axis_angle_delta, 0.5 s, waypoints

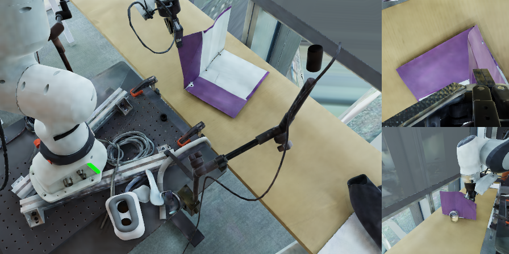R 478 162 218, 0 -34 -94, 26 91 -33, 2. Camera 15 -503 990, 32 41 -86, 79 -62 0

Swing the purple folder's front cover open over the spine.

position: 1.1 -0.1 -0.3; rotation: -0.98 -0.13 -0.14 2.0; gripper: 0.0
